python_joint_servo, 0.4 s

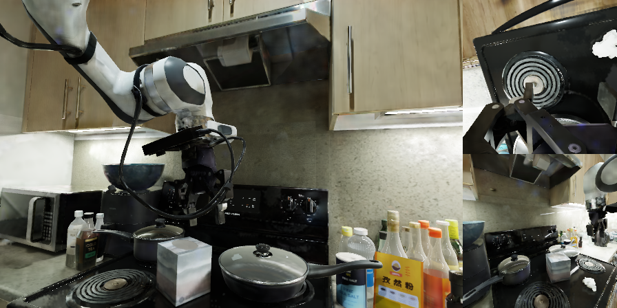R joints -8 -26 3 -141 -11 113 12, 391 -77 243, -7 -20 -98, 19 96 -21, 70. Camera -24 -300 351, 92 38 7, 38 -93 2
arm.servo_j([-0.137, -0.452, 0.053, -2.462, -0.195, 1.968, 0.202])
arm.gripper.move(0.070)

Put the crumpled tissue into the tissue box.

arm.servo_j([-0.112, -0.406, 0.074, -2.602, -0.098, 2.167, 0.339])
